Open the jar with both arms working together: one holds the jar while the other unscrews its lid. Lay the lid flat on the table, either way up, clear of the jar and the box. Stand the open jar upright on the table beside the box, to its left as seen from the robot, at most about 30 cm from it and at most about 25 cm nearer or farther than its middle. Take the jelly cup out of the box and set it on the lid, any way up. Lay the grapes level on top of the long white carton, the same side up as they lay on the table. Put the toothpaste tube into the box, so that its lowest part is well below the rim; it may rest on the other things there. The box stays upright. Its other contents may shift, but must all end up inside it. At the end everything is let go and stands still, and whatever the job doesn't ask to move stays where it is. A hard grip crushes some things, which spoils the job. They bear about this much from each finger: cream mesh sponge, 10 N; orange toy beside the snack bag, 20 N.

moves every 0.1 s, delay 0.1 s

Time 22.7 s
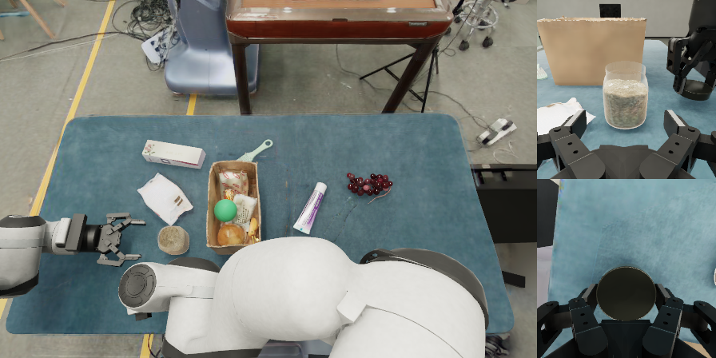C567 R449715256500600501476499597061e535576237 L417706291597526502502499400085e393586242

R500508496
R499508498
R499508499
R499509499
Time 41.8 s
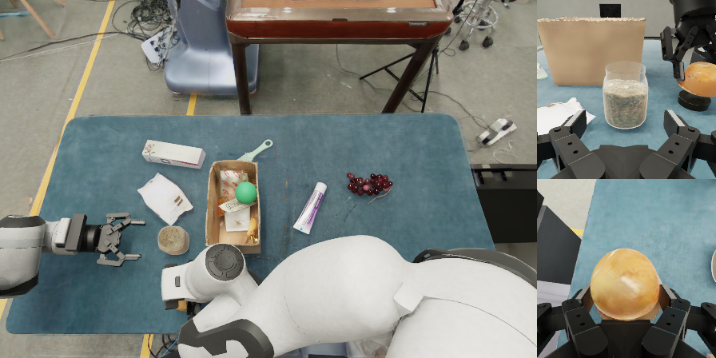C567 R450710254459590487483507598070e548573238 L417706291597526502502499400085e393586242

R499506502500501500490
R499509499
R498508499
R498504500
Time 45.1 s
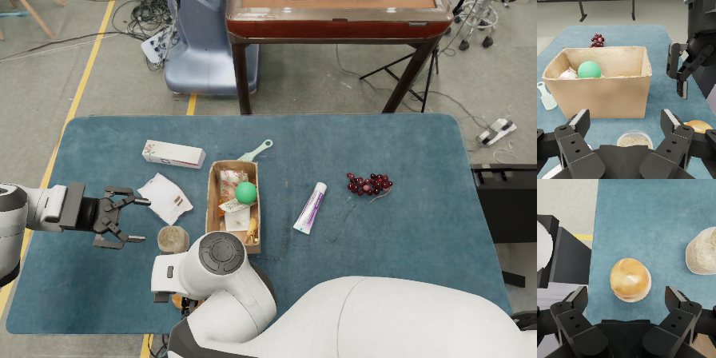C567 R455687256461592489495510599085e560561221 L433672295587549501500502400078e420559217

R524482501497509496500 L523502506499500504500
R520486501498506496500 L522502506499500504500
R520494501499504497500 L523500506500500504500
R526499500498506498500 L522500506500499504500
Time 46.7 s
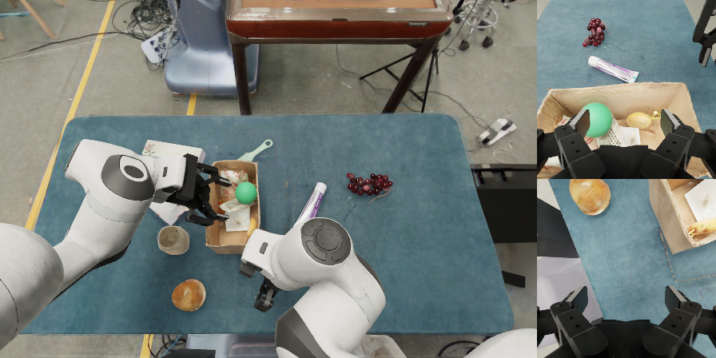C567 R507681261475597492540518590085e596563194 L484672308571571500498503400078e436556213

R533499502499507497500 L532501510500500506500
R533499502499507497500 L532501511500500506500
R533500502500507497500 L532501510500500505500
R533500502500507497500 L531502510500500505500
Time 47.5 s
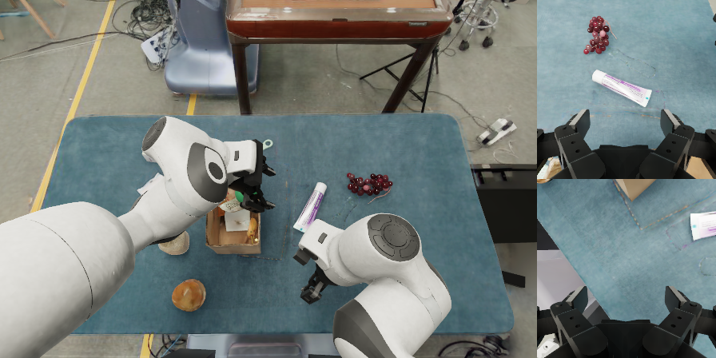C567 R534681264482598494559516579085e605568178 L510672314560580500497503400078e441559220

R532500503500507497500 L531501511500501505500
R532499503500507497500e507508482 L532501511500501506500
R534500503500507497500e508509483 L532502511500500506500
R533501504500507498500 L532502511500500505500
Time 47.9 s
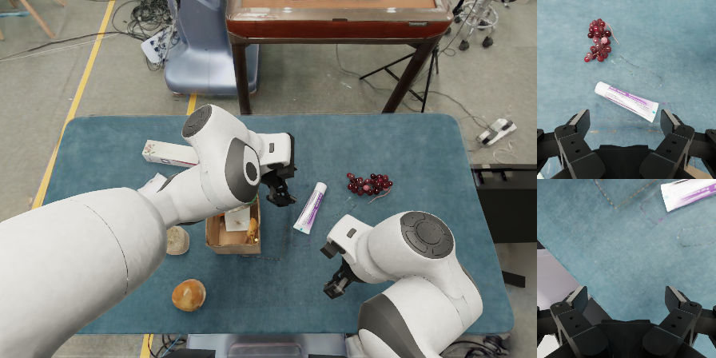C567 R550681265487599495570513571085e605570171 L525673318553585499495502400078e445563228

R532503506500507498500 L532503511500500505500
R532505507500507497500 L530505512500500506500
R532507509500507497500 L531508512500500506500
R531508511500508497500e499498504 L532509511500500505500
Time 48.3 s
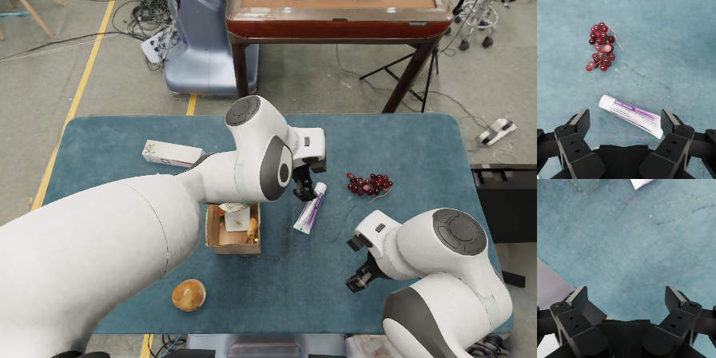C567 R564683268490599496578510562085e605571168 L539675322547588499494502400078e451568235

R530510511500508497500e501498508 L530511511500500505500
R529511512500507497500 L529512511500500506500
R528512514501507498500 L529514511500500506500
R527513516501507497500 L528516511500500505500
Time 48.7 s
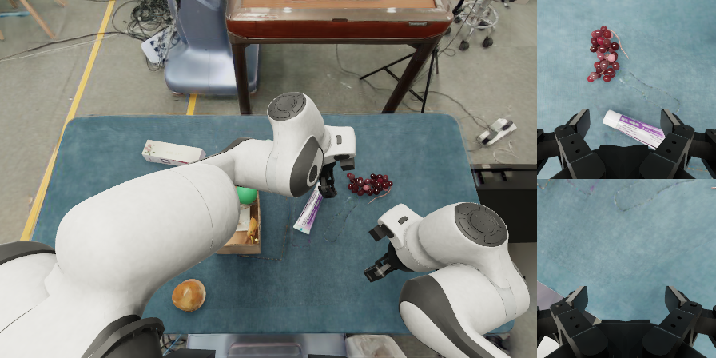C567 R575686272493600497584507554085e604569171 L550679324541591499494502400078e458575241

R527514515501507497500 L527518511500501505500
R526513516500507497500 L526518511500501506500
R527513516501507498500 L528517511500500506500
R527513516501507498500e499498524 L528517510500500505500
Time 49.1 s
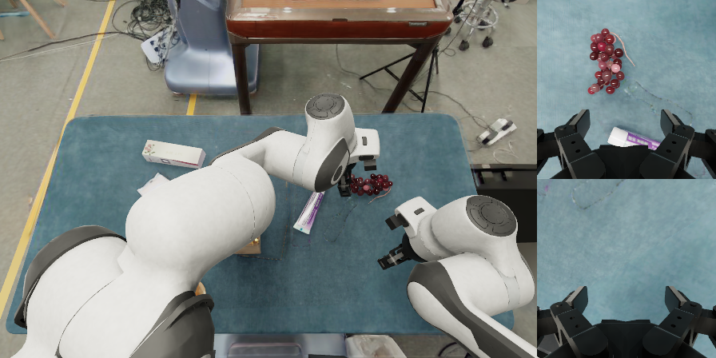C567 R589692279498600499590503543085e601566180 L563688328533594498492501400078e468586247

R524513514501507498500e501500522 L527518510500500505500
R520511512500506498500 L525517511500500505500
R510507508 L516509509500500503500
R503502503 L513507507500500503500
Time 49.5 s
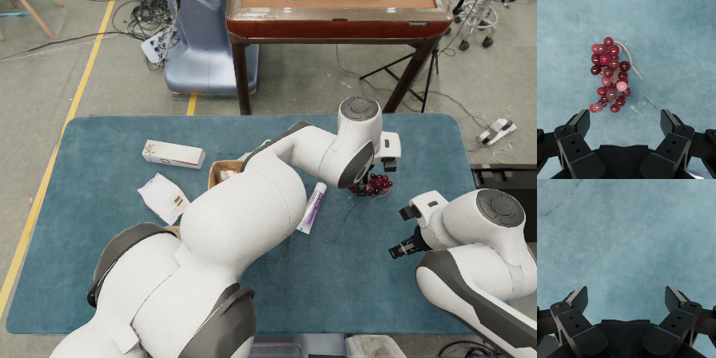C567 R598696283500600499594500535085e601565187 L574695330527596498491500400078e477598250

R498500500 L510508507500499503500
L515510506500499503500
L513509505
L507505506500500502500
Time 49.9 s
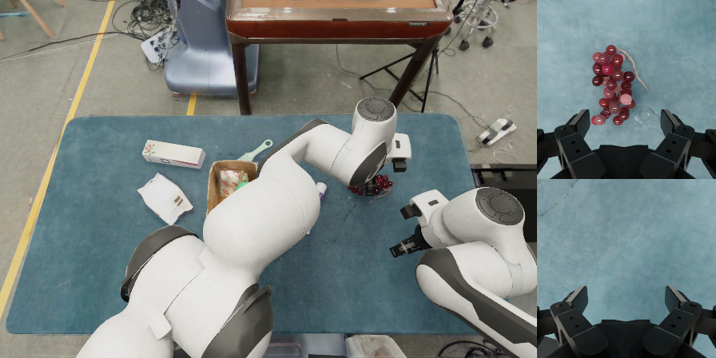C567 R598696283500600499594500535085e601565188 L578698332524597498492500400078e482606251

L505503506
L507504504
L506505504501500501500
L504504505
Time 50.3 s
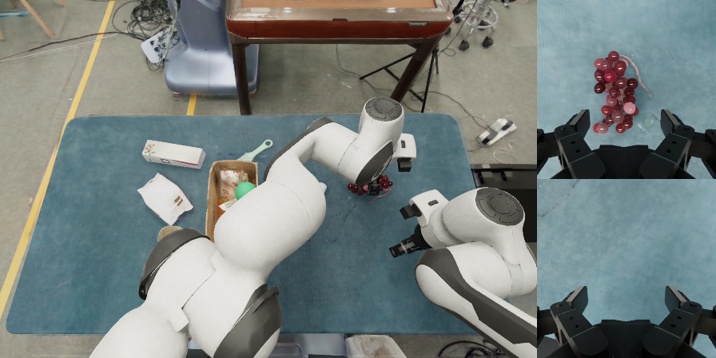C567 R597696283500600499594500535085e601565188 L581700333523597498491500400078e485613251

L504503504500499502500
L505504503
L502503503
L500500504
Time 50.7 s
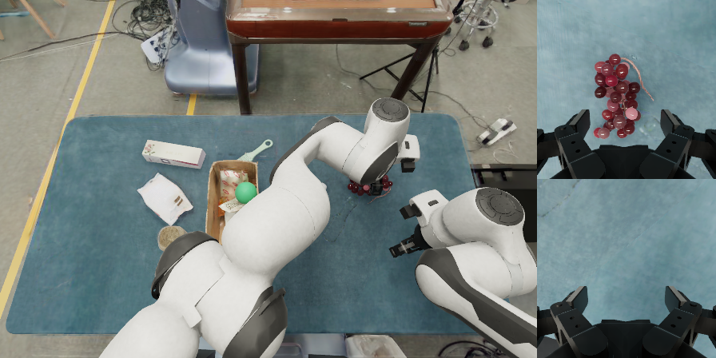C567 R597696283500600499594500535085e601565188 L583701333521598498491499400078e487617251

L497499503
L498499502
L498500501
L498500501
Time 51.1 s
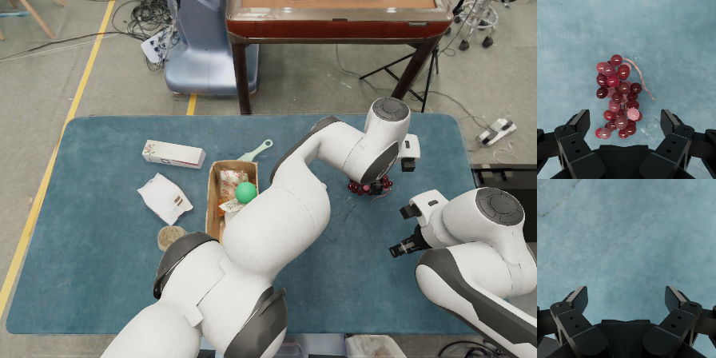C567 R597696283500600499594500535085e601565188 L583701334521598498491500400078e487618251

hold
hold
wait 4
L503511501
L505522502500502500500
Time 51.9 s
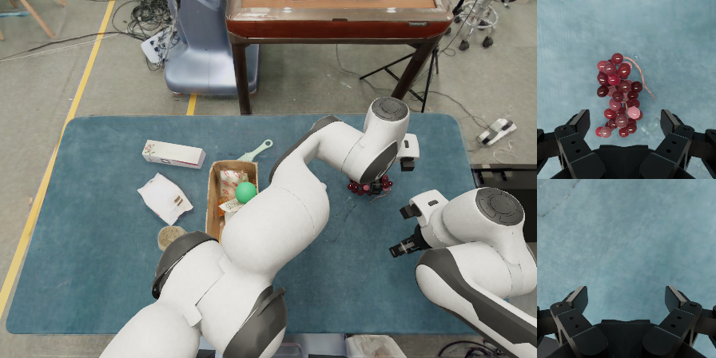C567 R597696283500600499594500535085e601565188 L582701334521598498492500400078e487618251

L505519502
L503515501
L501509501
L501514501
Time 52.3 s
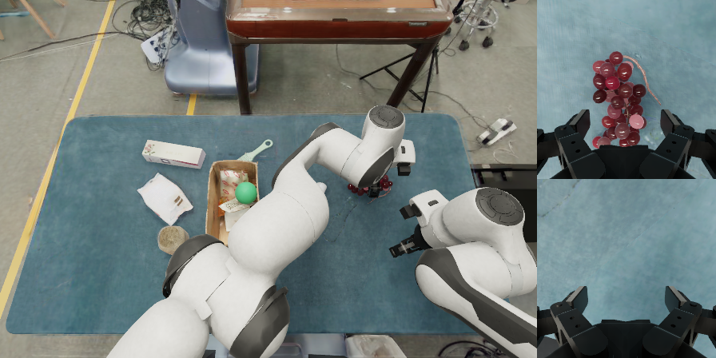C567 R597696283500600499594500535085e601565188 L584709334521598497490499400078e488625252

L501516501
L502508501
L501504501
L500505501
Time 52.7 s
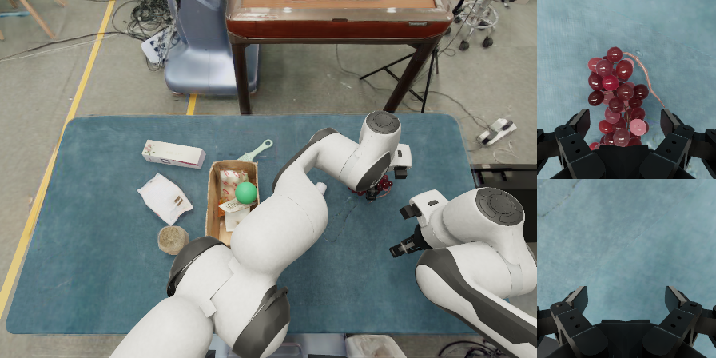C567 R597696283500600499594500535085e601565188 L584713334521598497490499400078e488629252

L500509500
L501509500
L501507501
L501504501
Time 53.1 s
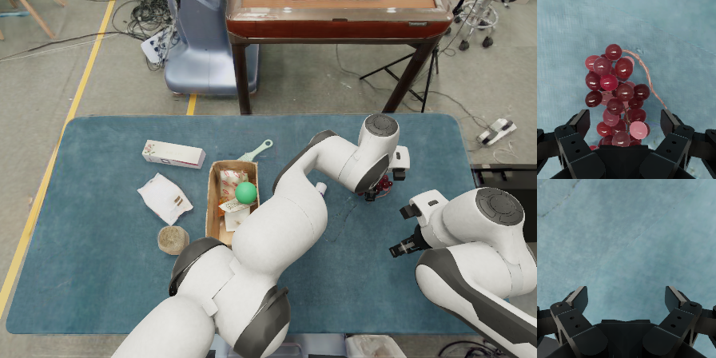C567 R597696283500600499594500535085e601565188 L584716334521598497490499400078e489630252

L501502501501500500460
L501500500500500500460
L500501500500500500460
L499501500500500500460
